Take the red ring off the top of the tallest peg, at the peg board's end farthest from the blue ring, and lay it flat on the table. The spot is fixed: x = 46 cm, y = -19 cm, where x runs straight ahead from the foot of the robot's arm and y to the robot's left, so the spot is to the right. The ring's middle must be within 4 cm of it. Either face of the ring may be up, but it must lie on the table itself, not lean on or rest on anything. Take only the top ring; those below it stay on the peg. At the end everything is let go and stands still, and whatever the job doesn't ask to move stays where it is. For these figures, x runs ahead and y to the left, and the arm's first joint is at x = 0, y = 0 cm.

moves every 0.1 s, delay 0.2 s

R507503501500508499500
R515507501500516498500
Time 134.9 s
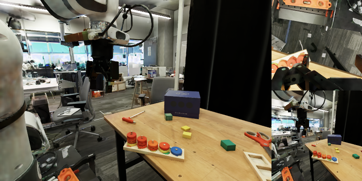C512 R468527364489599489422498562080e415422273

R522510502501523497500
R526514503501526496500
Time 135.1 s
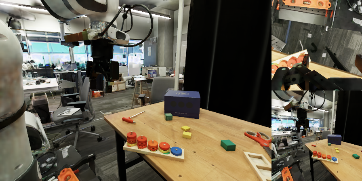C512 R469527364489599490425499566080e415422274

R526516503501527496500
R525517503501528496500
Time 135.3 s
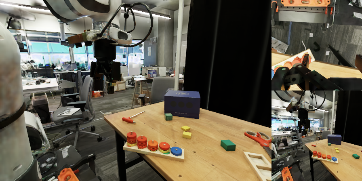C512 R473529364490599491433500575080e415422276

R524518503501528496500
R523519504501528496500
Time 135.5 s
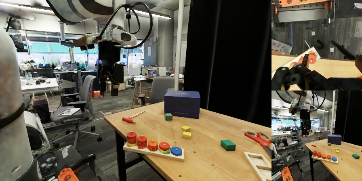C512 R477531364491599493444501583080e415421279

R522520504501528496500
R521520504501529496500
